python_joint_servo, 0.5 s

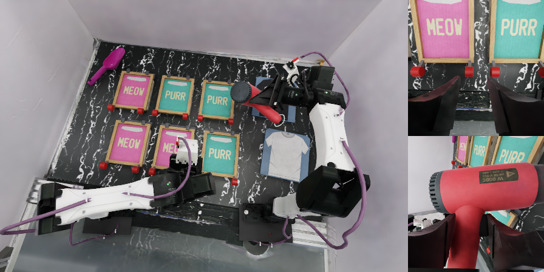R joints -10 97 81 -45 -61 13, 371 -217 223, 38 81 -44, 16 -52 -84, 54. L joints -77 92 77 -63 -36 -69, 133 11 147, 61 -4 -79, -7 -100 0, 47. Camera 38 -43 856, 30 0 -95, 4 -100 1
right.servo_j([-0.171, 1.700, 1.415, -0.779, -1.062, 0.221])
right.gripper.move(0.054)
left.servo_j([-1.349, 1.599, 1.352, -1.106, -0.625, -1.212])
left.gripper.move(0.047)

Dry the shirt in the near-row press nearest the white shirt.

right.servo_j([-0.126, 1.821, 1.505, -0.641, -1.100, 0.289])
right.gripper.move(0.035)
left.servo_j([-1.269, 1.449, 1.307, -1.156, -0.607, -1.107])
left.gripper.move(0.048)
